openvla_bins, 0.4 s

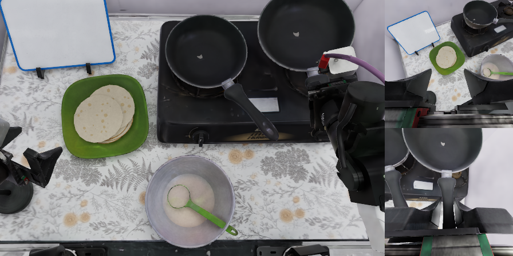R 280 -60 610, 10 -63 77, 95 -17 -26, 29. L -305 24 559, 36 -68 64, 91 40 -8, 92. Camera 852, 3 -26 -96

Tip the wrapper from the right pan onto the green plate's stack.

155 136 150 121 115 150 0 128 128 128 128 128 128 255
